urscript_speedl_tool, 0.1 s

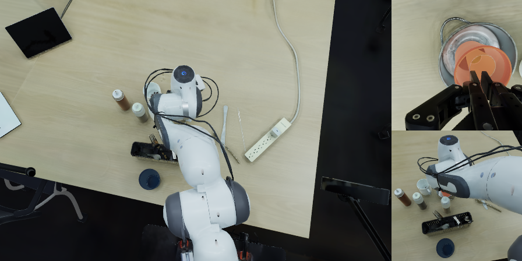R -68 1196 442, -8 99 6, -93 -10 35, 11. Camera 1284, 0 97 26, 100 0 0

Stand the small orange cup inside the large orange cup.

speedl(in_tool([0.002, -0.001, -0.099, 0.03, 0.00, 0.00]), a=5)
rq_move(224)
